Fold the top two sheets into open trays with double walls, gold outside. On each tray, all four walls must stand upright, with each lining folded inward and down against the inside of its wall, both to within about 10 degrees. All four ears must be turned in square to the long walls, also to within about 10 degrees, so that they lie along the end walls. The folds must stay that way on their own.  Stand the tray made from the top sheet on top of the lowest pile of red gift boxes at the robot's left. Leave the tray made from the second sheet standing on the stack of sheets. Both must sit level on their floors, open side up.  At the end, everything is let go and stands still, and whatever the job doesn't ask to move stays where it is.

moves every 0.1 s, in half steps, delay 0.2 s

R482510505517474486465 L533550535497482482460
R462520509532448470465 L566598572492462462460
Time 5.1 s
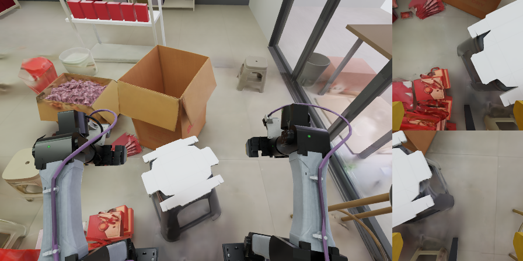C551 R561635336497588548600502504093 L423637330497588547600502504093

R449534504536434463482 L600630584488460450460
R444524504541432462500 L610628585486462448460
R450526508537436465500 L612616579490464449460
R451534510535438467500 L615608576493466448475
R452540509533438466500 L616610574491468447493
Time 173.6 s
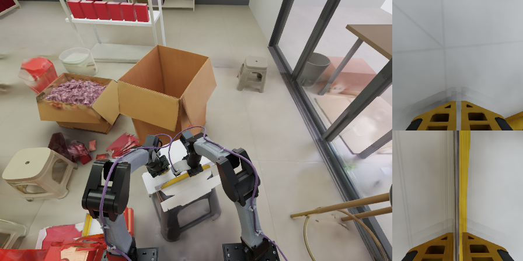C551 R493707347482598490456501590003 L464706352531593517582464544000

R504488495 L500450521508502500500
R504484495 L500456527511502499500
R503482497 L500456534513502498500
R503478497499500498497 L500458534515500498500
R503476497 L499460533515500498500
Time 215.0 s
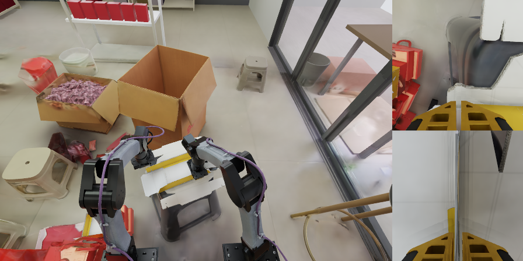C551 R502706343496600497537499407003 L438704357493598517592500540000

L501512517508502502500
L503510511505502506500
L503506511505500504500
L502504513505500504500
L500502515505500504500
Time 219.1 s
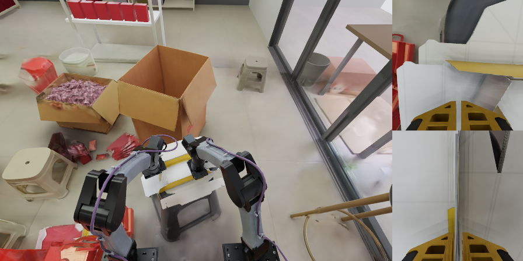C551 R502706343497600497537498407003 L453702347491597523591498542000

L504516472491502502500
L506520473491504502500
L508524473489504501500
L507524471489504501500
L502524471489504503500
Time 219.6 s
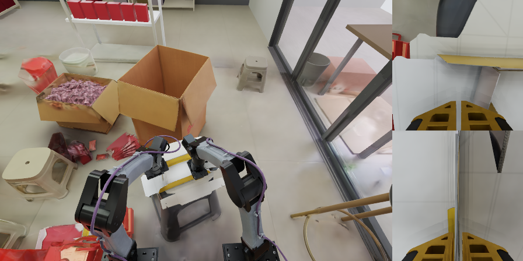C551 R502706343497600497537498407003 L455703347492597524591498541000

L500524473489502503500
L498524472489502503500
L496524472489502503500
L496524472489502503500
L497522476489500501500
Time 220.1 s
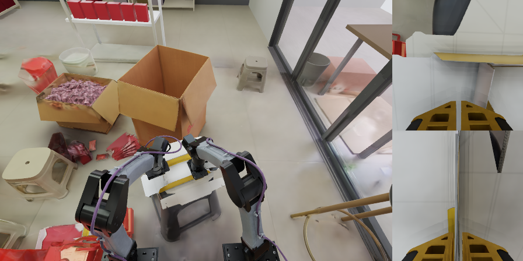C551 R502706343497600497537498407003 L456703346492597523592498540000

L499516483491500502500
L499510489
L500506494
L499502496
L499502496
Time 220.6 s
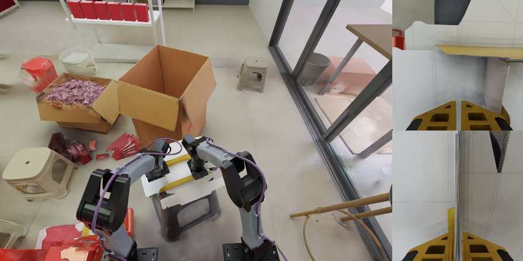C551 R502706343497600497537498407003 L455705344491598520592500539000

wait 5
L488486484499508496500
L477470466500516494500
L459454454500520485540
L448432457506520479540
L467436486513520456540
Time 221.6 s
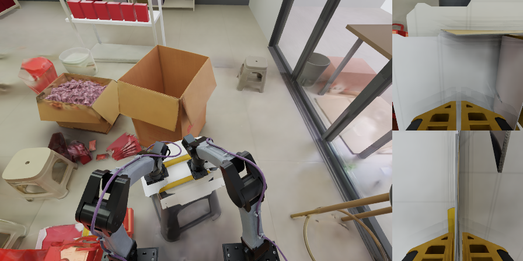C551 R502706343496600497537498407003 L453706338493599515593501536015

L495452503514524438523
L505472510509524428515
L507478511506524425500
L502478507505522426500
L498474506507522427500
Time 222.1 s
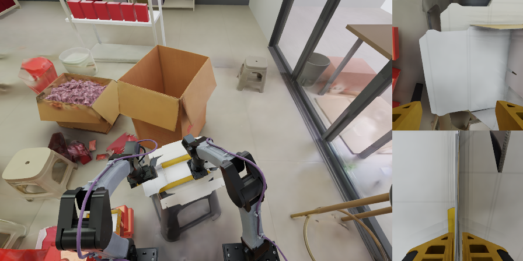C551 R502706343496600497537498407003 L444700336524595518590471534061

L489462522517518430500
L480458534524514434500
L478492531530508448500
L479528521530504461500
L500540508518504480500
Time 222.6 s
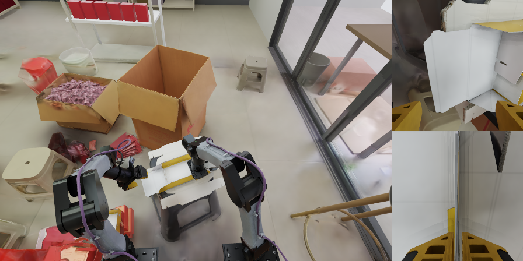C551 R502706343496600497537498407003 L437701337558580516573440532061

L511544503508504494500
L511518512508504500500
L507502519512504502500
L501498517511502499500
L498496514509500498500
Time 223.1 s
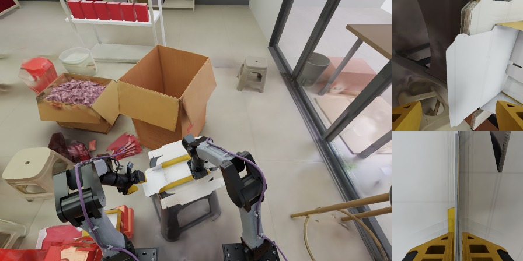C551 R502706343496600497537498407003 L438709335564575516569435531061

L498496512507500498500
L499496510507500498500
L501496511507500498500
L500496508
L502496507
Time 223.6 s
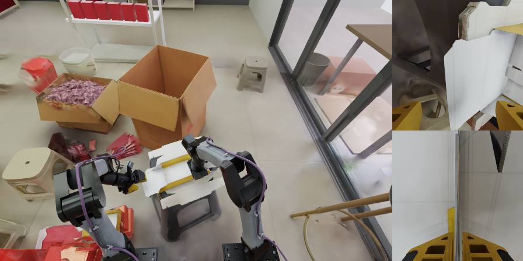C551 R502706343496600497537498407003 L437709336563576518570435530061

L503496505
L503496503
hold
hold
hold
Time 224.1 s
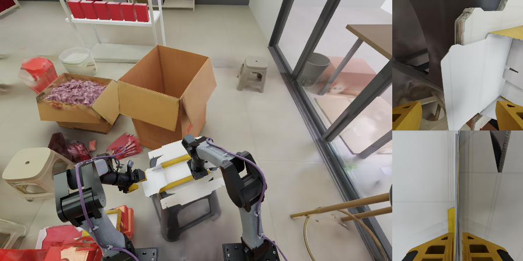C551 R502706343496600497537498407003 L437709337564575519569434529061

hold
L513508512500496500490
L527516523500492500490
L539506524500494500488
L543492517502498501493
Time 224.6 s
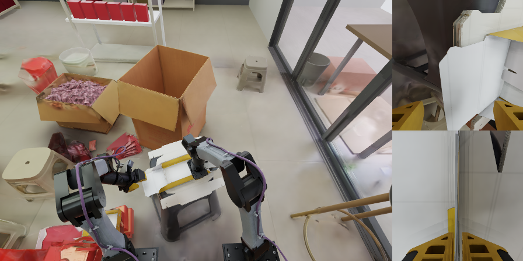C551 R502706343496600497537498407003 L439709338564574520569433528052

L525474514502498501491
R496500499 L514458508502500501494
R493500496 L503446503502500501492
R493500496 L498434501502498501495
R492500498 L501428502498496506489
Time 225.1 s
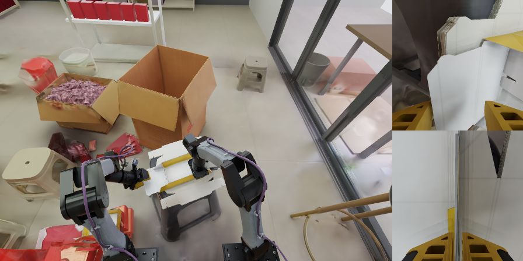C551 R503706344497600497536498407003 L442709340563575520570434529039

R492500498 L508430502495496511491
R494500498 L507434504489492522485
R496500499 L508442502485488529489
L514444508482486545484
L521444513481486557489
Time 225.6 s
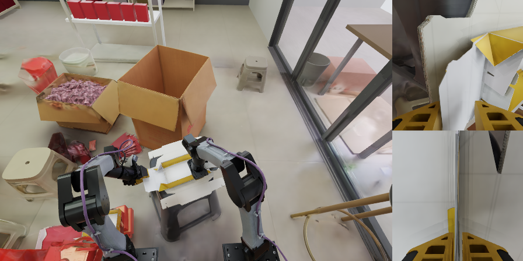C551 R502706343496600497537498407003 L444701341559579518573439532018

R503500503 L505472504474490565500
R503500503 L478500489469490570500
R503500503 L460506480465488577500
R503500503 L458504479463486583500
R503500503 L465496483466490586500
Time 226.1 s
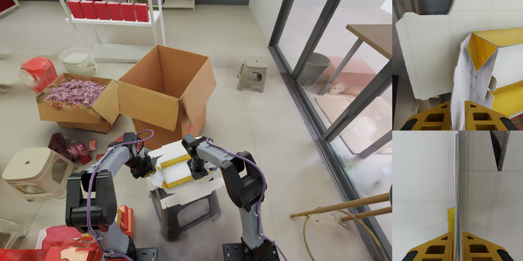C551 R501706343496600496537498407003 L450697343532595506587468537006

R503500503 L471490485468492586500
L469486485469492585500
L467482484471492583500
L479482492477494577522
L491482502481498570522
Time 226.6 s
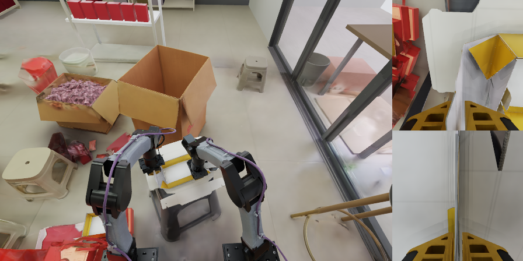C551 R501706343496600496537498407003 L452698343490599488592514538006

L500488500490500541512
L501494496497502511500
L490490491
L488488492
L486488492
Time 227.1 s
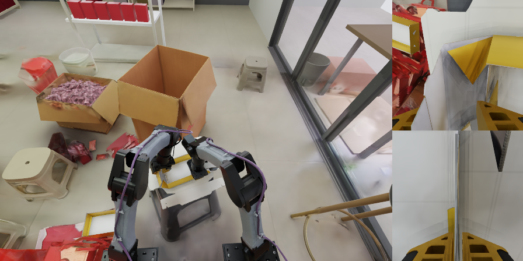C551 R502706343496600497537498407003 L457699345473595482589532534027

L486488492
L485488494
L485488494
L487488494
L489486497
L492486500
L493486502
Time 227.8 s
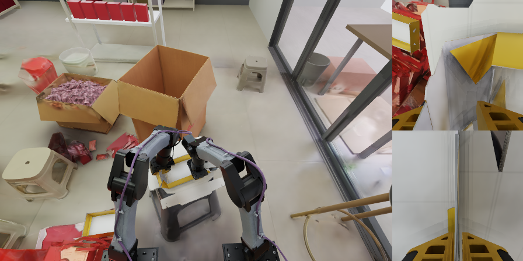C551 R501706343496600497537498407003 L456700344473594480588532534027

L494488500
R501504496 L494490500
R501504496 L494494500
R501504496 L494496498
R503504497 L496498499
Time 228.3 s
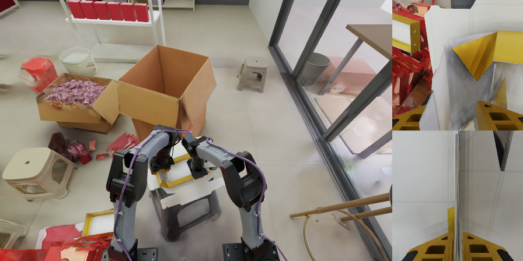C551 R501706344496600497537499407003 L456698344473595482588532534027

R503502497
R503502497
R501504496
R501502496
R501502496
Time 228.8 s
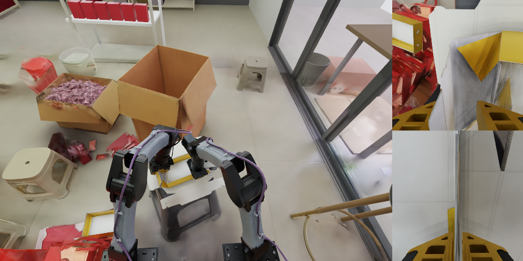C551 R501706344496600497537499407003 L455698344472594482588533534027

hold
R502502499
R502502499
hold
R501502496
R501502496 L523498519518506461519
R501502496 L547494537535514423519
L554488537542512408521
L556484544544510407513
L558492544543512413523
L553500539540516416517
